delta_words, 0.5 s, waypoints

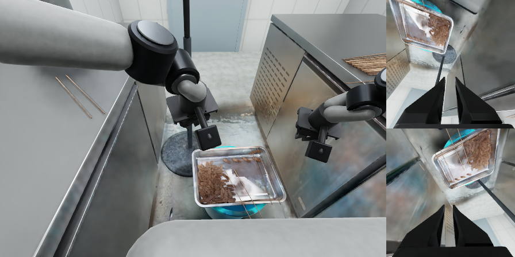R 326 389 349, 1 96 29, -93 -9 35, 17. L -8 313 326, -6 96 29, -93 5 -35, 20. Base. Camera 1094, 0 71 70, 100 0 0

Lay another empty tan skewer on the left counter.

R right 20 up 135 away 21 tipaway 1 cw 24 tipleft 4 open 5 L right 105 down 117 near 45 tipnear 2 cw 3 tipright 5 open 1 B500500500
